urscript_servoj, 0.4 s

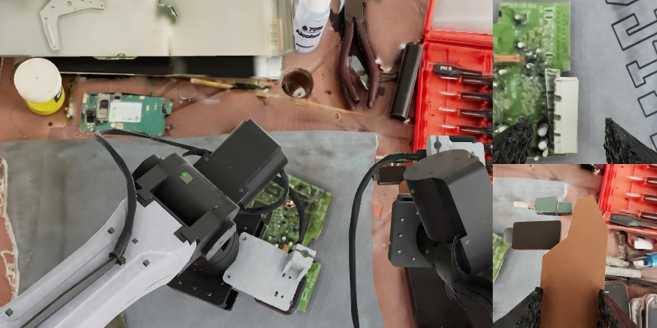R joints 29 81 55 -38 14 26, 306 -191 107, 48 -2 -88, -3 -100 1, 37. L joints -43 112 84 -56 17 70, 249 11 64, -13 -27 -95, -91 41 1, 49. Camera 129 60 872, 29 -8 -95, -2 -100 8
servoj([0.4991, 1.4100, 0.9540, -0.6671, 0.2483, 0.4623]) # right
rq_move(155) # right
servoj([-0.7496, 1.9578, 1.4714, -0.9845, 0.2951, 1.2186]) # left
rq_move(121) # left

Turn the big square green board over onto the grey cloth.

rq_move(255) # right
servoj([-0.7528, 2.0093, 1.4358, -0.8874, 0.3040, 1.2155]) # left
rq_move(118) # left
